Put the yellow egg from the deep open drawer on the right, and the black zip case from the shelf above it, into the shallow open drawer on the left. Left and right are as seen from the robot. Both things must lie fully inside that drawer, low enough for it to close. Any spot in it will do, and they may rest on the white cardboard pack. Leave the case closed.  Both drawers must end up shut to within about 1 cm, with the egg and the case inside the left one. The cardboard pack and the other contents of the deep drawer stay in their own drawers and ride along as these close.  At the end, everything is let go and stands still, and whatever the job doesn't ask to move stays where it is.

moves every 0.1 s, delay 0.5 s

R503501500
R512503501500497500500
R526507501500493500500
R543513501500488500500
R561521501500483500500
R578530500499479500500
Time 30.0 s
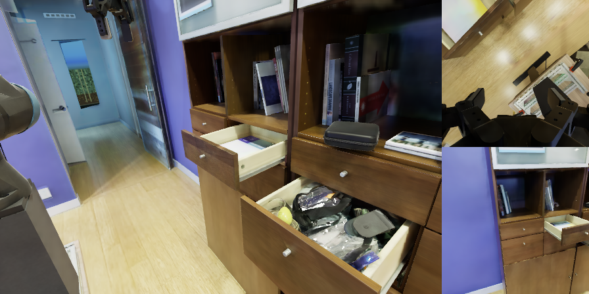C522 R443487387501600501488501401085

R592540498499475500500
R604552496499471500500
R613565492499468500500
R588555493500474500500
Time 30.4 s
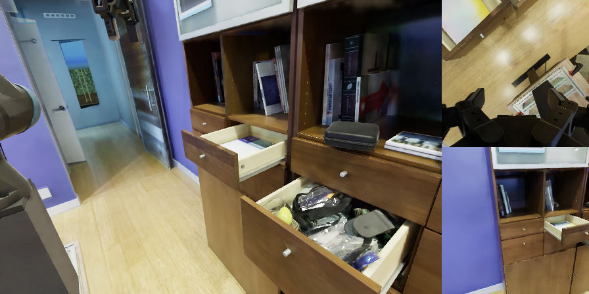C522 R450489387501600501495501400085

R591565489500473500500
R592577486499471501500
R599593482499467501500
R578578484499474501500
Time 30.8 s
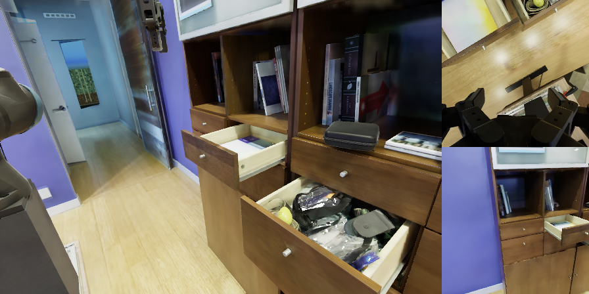C522 R472499386501600501516501401085

R578589481499472501500
R574599477500471500500
R557581481500477500500
R557592478500475500500
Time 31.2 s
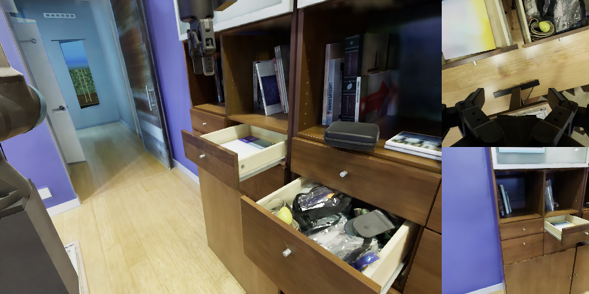C522 R495515384501600501539500408085

R553600476500474501500
R551609474500472501500
R546614472500472501500
R538610473500473501500
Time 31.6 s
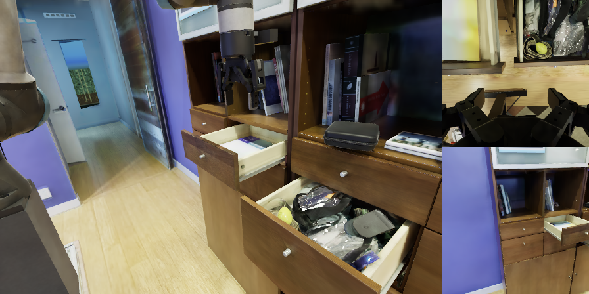C522 R514536379501600500559500420085

R529600476500477500500
R520583480500481500500
R513562485500486500500
R507541490500491500500
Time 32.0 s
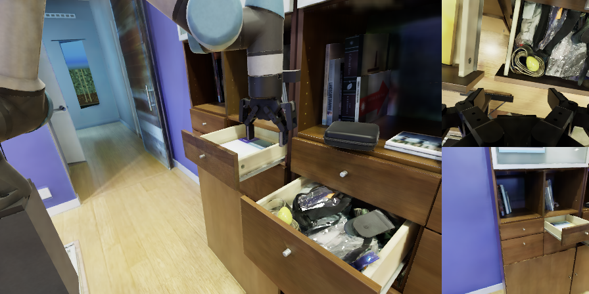C522 R527559373500600500575500434085

R503525494500495501500
R501514497
R499508498
R499505499
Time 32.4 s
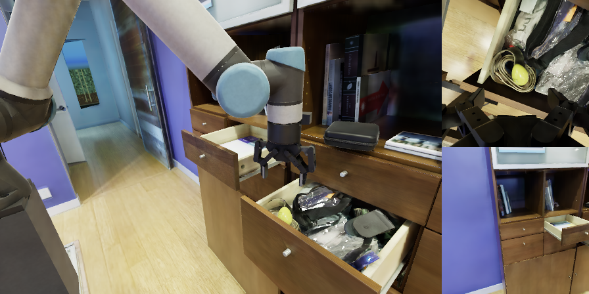C522 R534581368500600500586500449085

R498503499
R498503499
R499502500
hold
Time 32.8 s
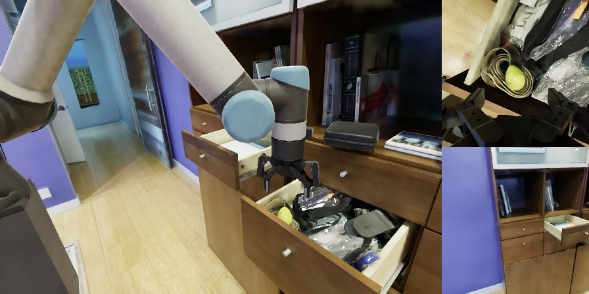C522 R535587366500600500588500453085

hold
hold
hold
hold
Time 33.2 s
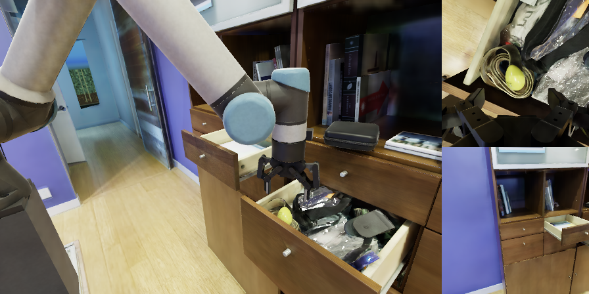C522 R534587366500600500588500453085

R500505500500500499473
R500511501500500499473
R500517501500500500473
R499521501
R499524501500500500485
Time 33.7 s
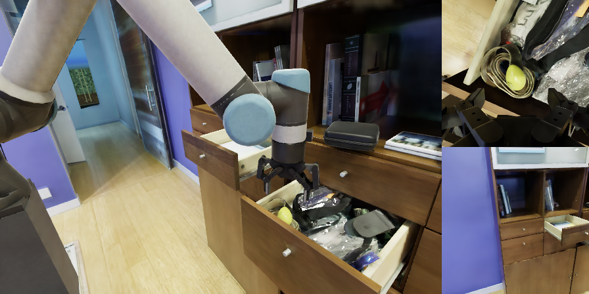C522 R534588366499600500588501453085

R500524501
R500525501
R500525501
R500525501
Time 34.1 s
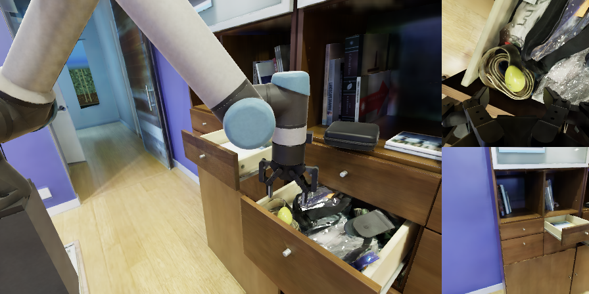C522 R534590366500600500588500453059

R500524501
R500522501
R501520501
R501516501
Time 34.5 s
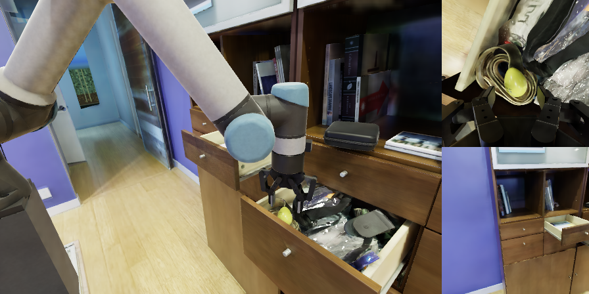C522 R534596366500600500588501453058

R501513501
R500509501500499500460
R500505501500499500460
R500503501500500500460
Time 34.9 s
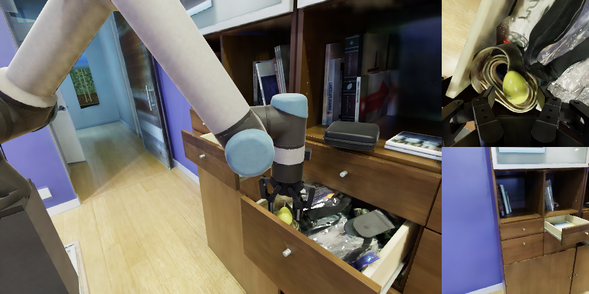C522 R534602366500600500588500453058

hold
R501501501500500500460
R500501501500500500465
R500501501500500500465
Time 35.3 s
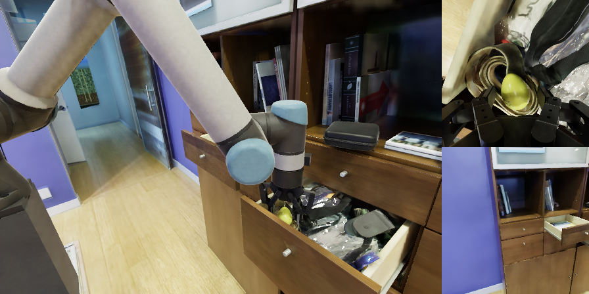C522 R534605366500600500588501453058

R500500501500500500465
hold
hold
hold
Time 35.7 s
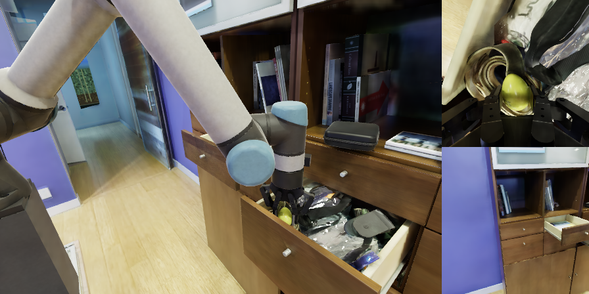C522 R534605366500600500588501453035

hold
R499494501
R499488501
R499482501
R499477501
R499474501
R499473501
R500472501
R500474500
R499474501
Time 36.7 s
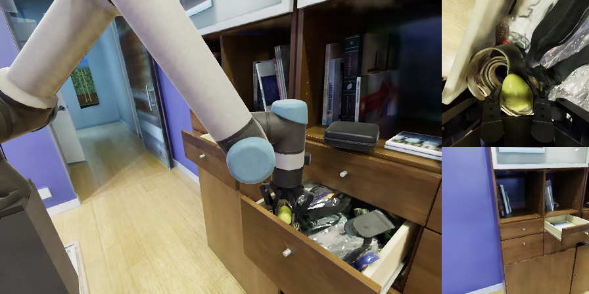C522 R534603367499600500588501453035

R498474503
R497473504
R497473505
R497472505
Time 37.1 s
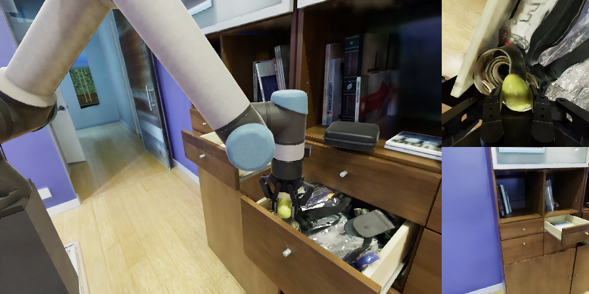C522 R534597367499600500588501453035

R497472505
R497472505
R497475505
R496475505
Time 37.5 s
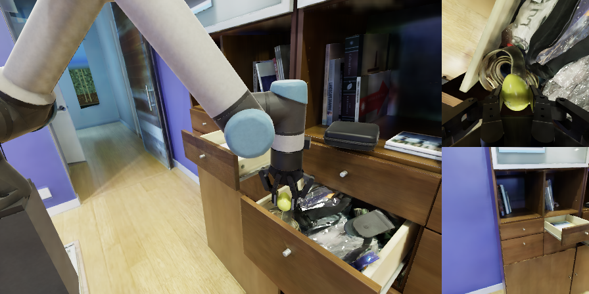C522 R534592368499600500588501453035

R496475505
R496474506
R496473506
R496473506
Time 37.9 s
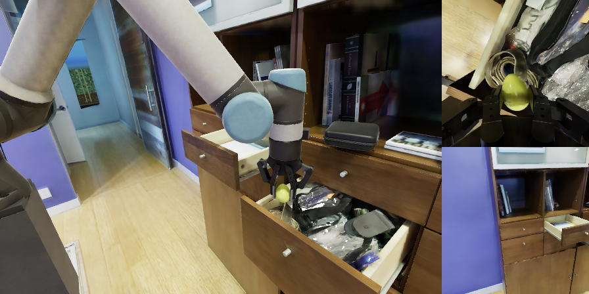C522 R533586369499600500588501453035

R496473506
R495473506
R496475506
R497481504
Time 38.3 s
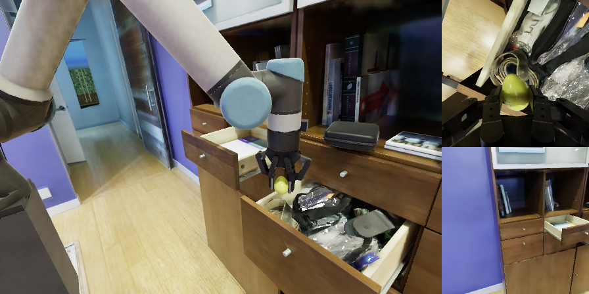C522 R532581371499600500588501453035

R498486503
R498491501
R499494500
R499495500
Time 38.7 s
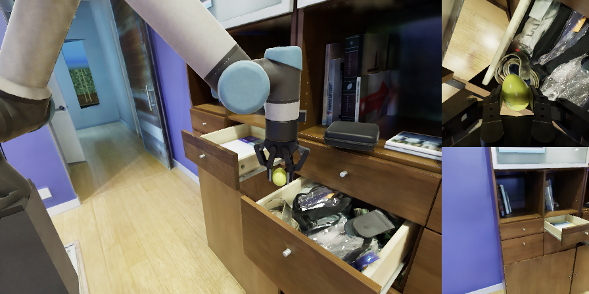C522 R532575373499600500588501453035

R499496499
R499496499
R499497499
hold
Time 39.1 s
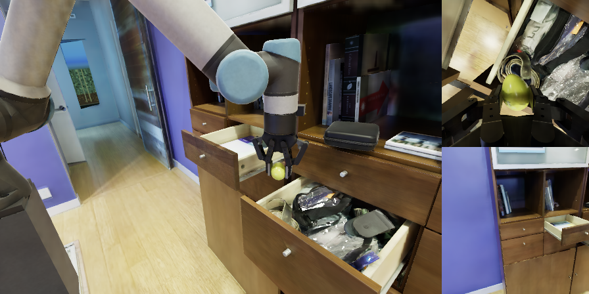C522 R531573373499600500588501453035

hold
hold
hold
R499500505
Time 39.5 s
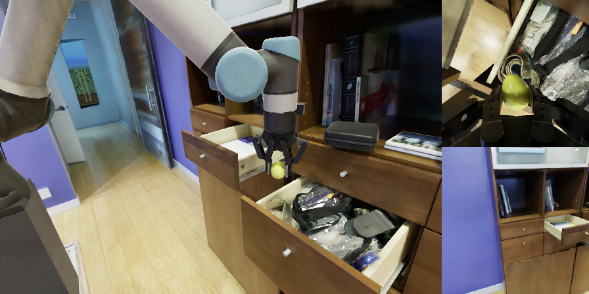C522 R531572373500600500588501453035

R494496521500503498490
R485491544501507496490
R475484568503512494490
R463479589505516492490
R453475602507518491490
R445473607508519491490
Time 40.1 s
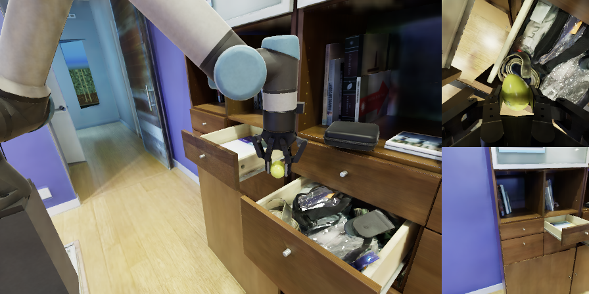C522 R531572374500600500588500453035

R441473602509519492490
R444476589508517494490
R454481568507513495490
R469487545505508497490
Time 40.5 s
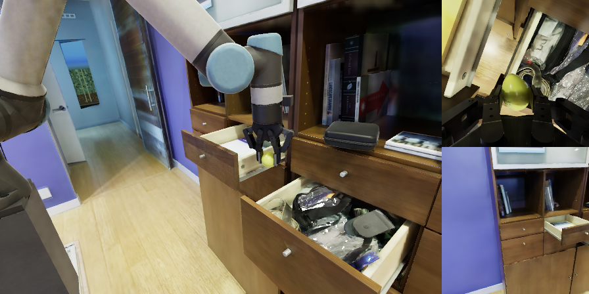C522 R524568390505600502583497444035

R481493527503505498490
R490496515502502499490
R495498508
R498499504
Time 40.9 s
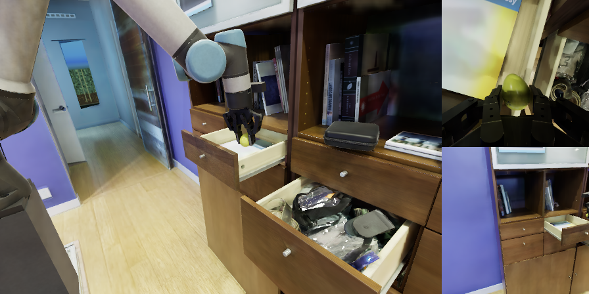C522 R511562413512599508573496432035

R499500503
hold
hold
hold
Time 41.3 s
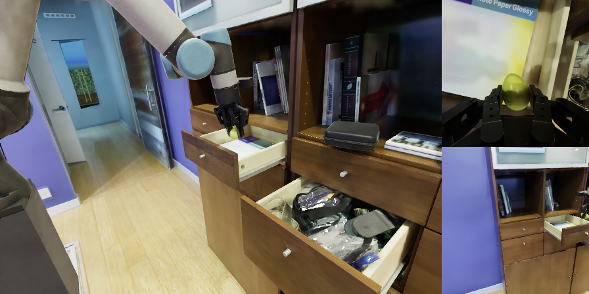C522 R507560420514599510570497429035

hold
hold
hold
R500507500
